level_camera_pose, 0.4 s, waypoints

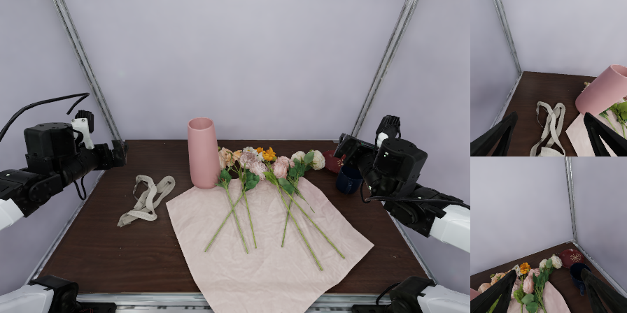R 343 359 489, 16 8 98, 95 25 -18, 94. L -351 379 489, 2 34 94, 100 -9 1, 94. Camera 667, 0 64 77, 100 -1 0
R586590372516508598595525482094 L412595372502534594600491501094

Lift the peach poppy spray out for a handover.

R580594371513517598596522483040
